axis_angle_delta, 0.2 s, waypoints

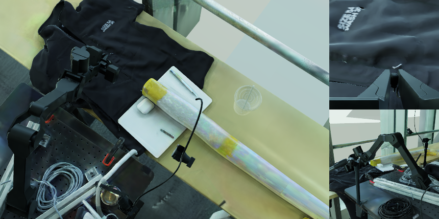R 579 129 51, 82 11 -56, 13 -99 0, 6. Camera 224 -410 1405, 23 17 -96, 59 -81 0

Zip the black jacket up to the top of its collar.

position: 0.1 2.6 0.2; rotation: 0.00 -0.14 0.99 2.6; gripper: 0.0
